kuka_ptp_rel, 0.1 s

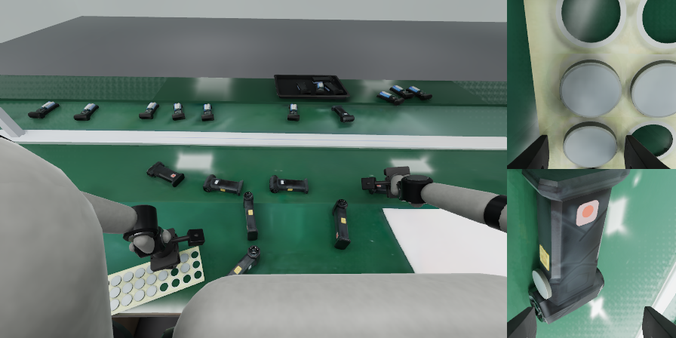R joints -28 59 -51 -84 -30 33 -22, 545 -462 78, 55 -40 -73, 80 3 59, 53. L joints -64 54 -113 -92 37 27 -11, 299 297 14, 0 0 -100, -94 -33 0, 39. Torso joints 640. Base. Camera 67 62 649, 69 -1 -72, -1 -100 1

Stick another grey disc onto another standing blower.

R: PTP_REL {A1 -1.68, A2 3.13, A3 -4.03, A4 -4.86, A5 -1.74, A6 0.06, A7 -0.82}
R: GRIP(53.6)
L: PTP_REL {A1 0.00, A2 0.00, A3 0.00, A4 0.00, A5 0.00, A6 0.10, A7 0.00}
L: GRIP(30.1)
